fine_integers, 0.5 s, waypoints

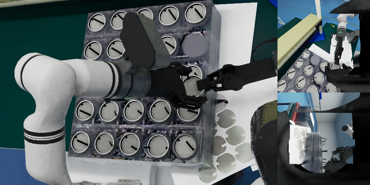R 304 152 135, 9 100 0, 0 0 100, 9. L 307 170 148, 8 -43 -90, -98 -18 0, 61. Camera 3 16 902, 38 30 -87, -21 -89 -40
30448,15193,13518,899,21726,21807,874,30718,17044,14846,21590,-17995,5018,6116

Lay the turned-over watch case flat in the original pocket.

30441,15193,13497,983,21789,21827,0,30821,17058,14802,21541,-17924,5132,4124
